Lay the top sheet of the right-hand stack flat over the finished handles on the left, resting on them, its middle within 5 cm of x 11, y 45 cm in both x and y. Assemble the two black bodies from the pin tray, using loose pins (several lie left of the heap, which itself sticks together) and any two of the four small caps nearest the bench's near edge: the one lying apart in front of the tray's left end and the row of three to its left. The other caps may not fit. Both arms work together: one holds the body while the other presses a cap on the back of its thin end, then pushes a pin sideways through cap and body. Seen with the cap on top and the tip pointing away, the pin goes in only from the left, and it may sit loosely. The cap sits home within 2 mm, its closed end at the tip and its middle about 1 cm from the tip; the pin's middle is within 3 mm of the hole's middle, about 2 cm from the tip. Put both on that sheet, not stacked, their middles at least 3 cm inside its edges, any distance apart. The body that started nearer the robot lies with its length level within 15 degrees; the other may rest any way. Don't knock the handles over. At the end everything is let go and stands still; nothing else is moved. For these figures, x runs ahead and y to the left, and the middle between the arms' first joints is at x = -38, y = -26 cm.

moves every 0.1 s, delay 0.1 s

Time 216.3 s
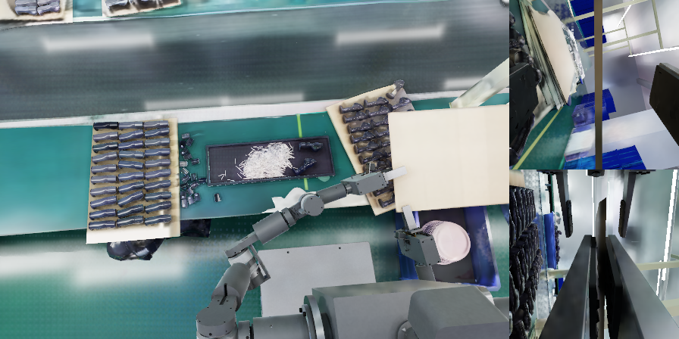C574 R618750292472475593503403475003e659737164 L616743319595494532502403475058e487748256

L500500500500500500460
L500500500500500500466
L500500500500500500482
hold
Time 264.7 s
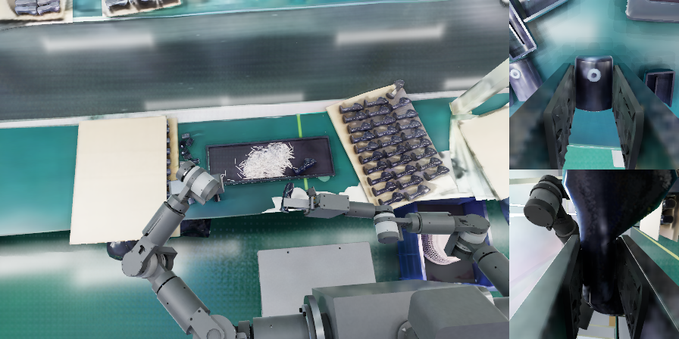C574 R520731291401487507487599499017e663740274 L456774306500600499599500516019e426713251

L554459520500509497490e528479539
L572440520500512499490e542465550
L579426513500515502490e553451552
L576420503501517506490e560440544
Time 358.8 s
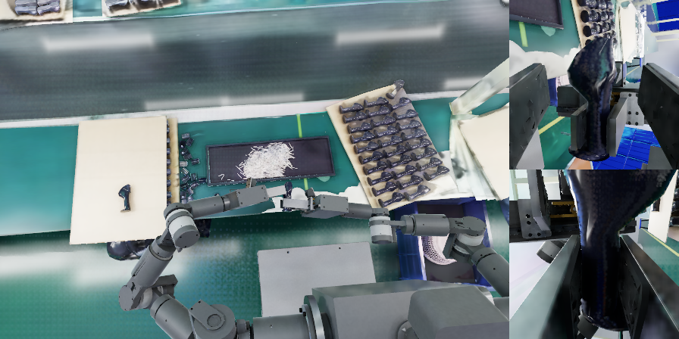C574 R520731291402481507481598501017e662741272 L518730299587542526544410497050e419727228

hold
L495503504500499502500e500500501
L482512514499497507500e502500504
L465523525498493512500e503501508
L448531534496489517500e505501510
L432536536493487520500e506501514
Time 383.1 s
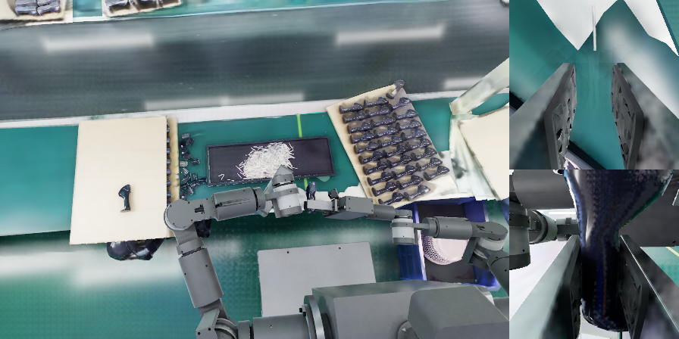C574 R537731290402481507481598501017e679744269 L511775304491599505448500414017e456685277

L501503500
L501503500
L501502501500499500500
L501502500
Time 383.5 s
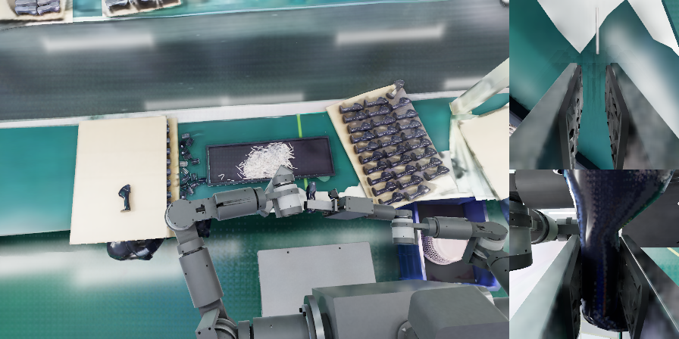C574 R537731290402481507481598501017e679744269 L511776305491599505450500414012e457685277

L501502500
L501502500
L501503500
L501503500
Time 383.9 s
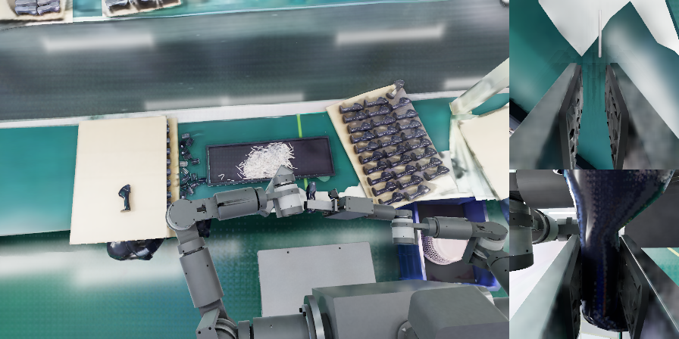C574 R537731290402481507481598501017e679744269 L512777305491599505450500413011e457686277

L500502499
L500502499
L501503500
L501502500
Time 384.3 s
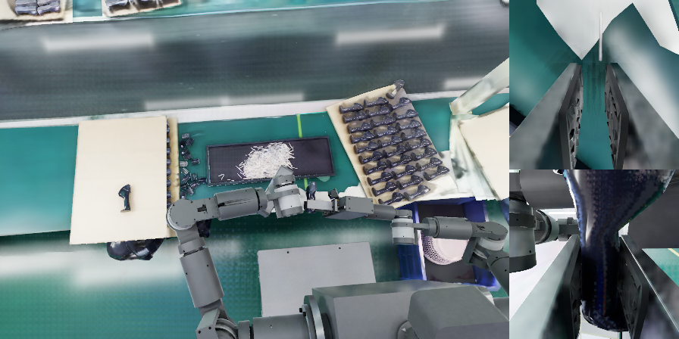C574 R537731290402481507481598501017e679744269 L512778304491599505450500413012e458686277

hold
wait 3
L500500499
L500501498
L500501498
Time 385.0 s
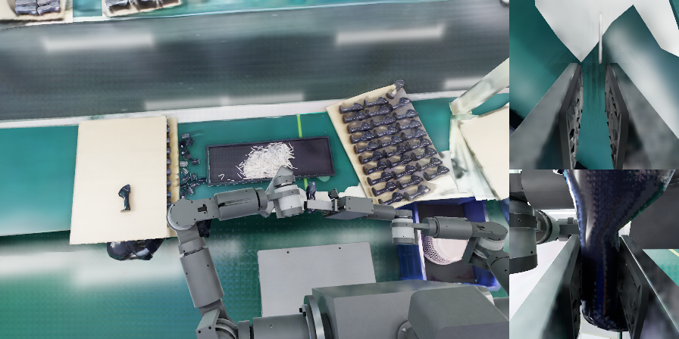C574 R537731290402481507481598501017e679744269 L512778304491599505450500413011e458687277

L500501498
L500502498
L500502498
hold
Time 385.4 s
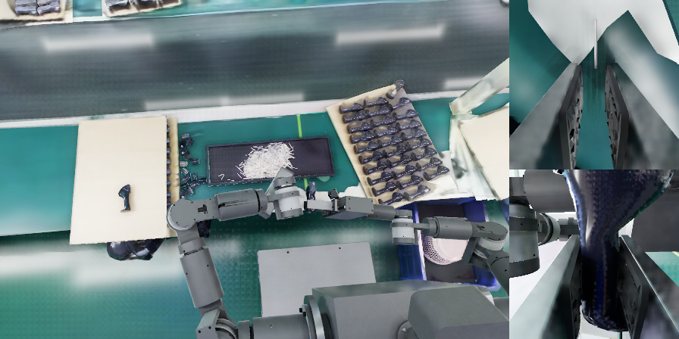C574 R537731290402481507481598501017e679744269 L512779303491599505450500413011e458687277

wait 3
L500501500
L500502500
L500502500500499500500
L500502500
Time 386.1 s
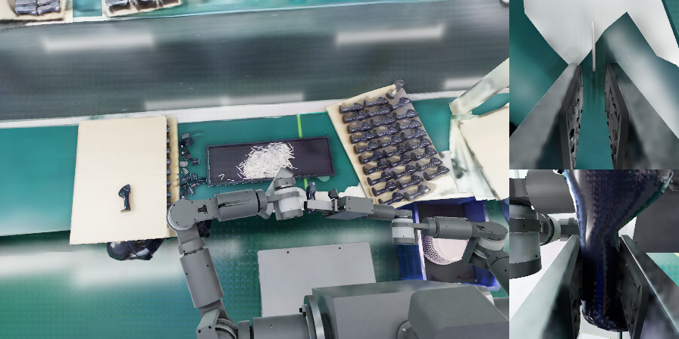C574 R537731290402481507481598501017e679744269 L512779303491599505450500413011e458687277

L500503500
L500503500
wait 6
L500501501500499500489
L501501501500499500489
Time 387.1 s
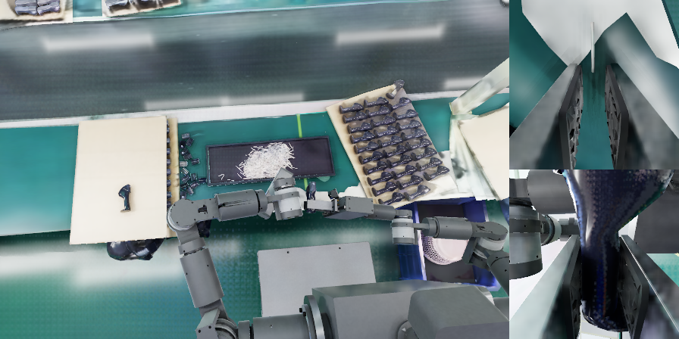C574 R537731290402481507481598501017e679744269 L512780303491599505451499413006e458687277

L500500500500500500500
L500500500
L499505501
hold
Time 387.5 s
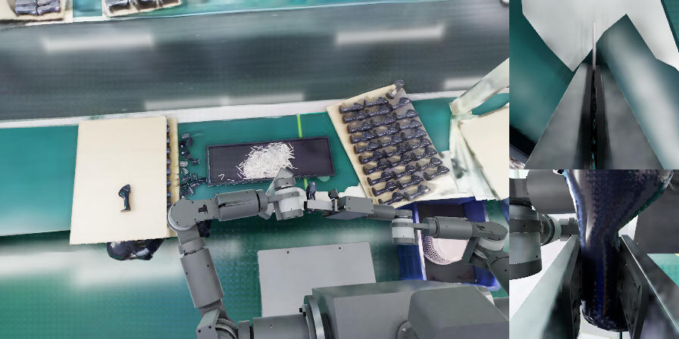C574 R537731290402481507481598501017e679744269 L512780303491599505451500413000e458687277

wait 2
L499496501
L497492502
L494490504
L492489505
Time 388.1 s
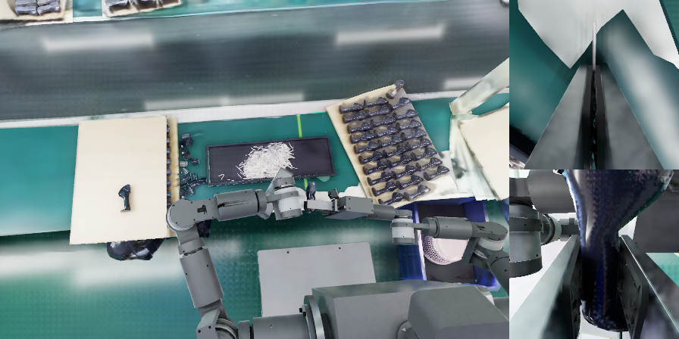C574 R537731290402481507481598501017e679744269 L511779303491599505450499413000e457687277

L493491504
L493491503
L493490504
L493491504
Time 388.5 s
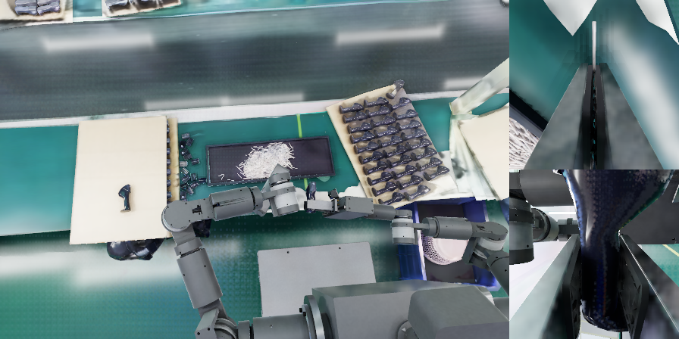C574 R537731290402481507481598501017e679744269 L508775305491599505451499413000e455685276

L496496502
hold
hold
hold
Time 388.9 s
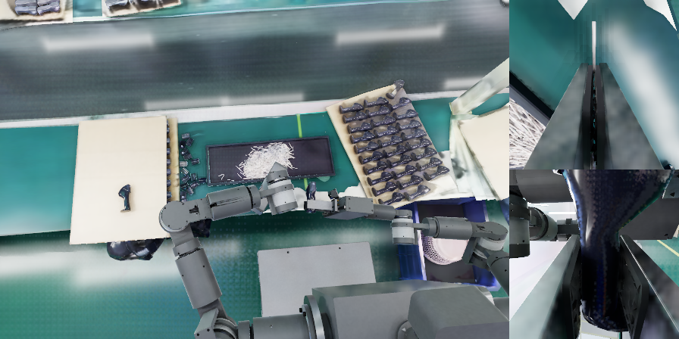C574 R537731290402481507481598501017e679744269 L507773306491599505451499413000e455683276

L502488504501496501500e505492501
L508460510503488503500e518474503
L516427512505481505500e532453502
L523407503506478506500e542440496
L528405489505479506500e545439488
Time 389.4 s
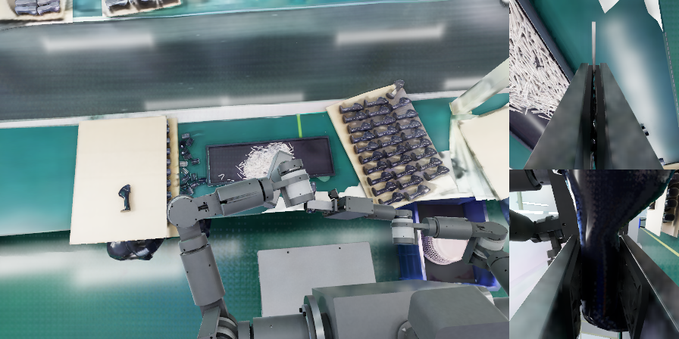C574 R537731290402481507481598501017e679744269 L511751309484598507471502404000e463671276

L526419479504483505500e540449483
L517450481503490503500e525468486
L507481492501497501500e509487494
L501497498
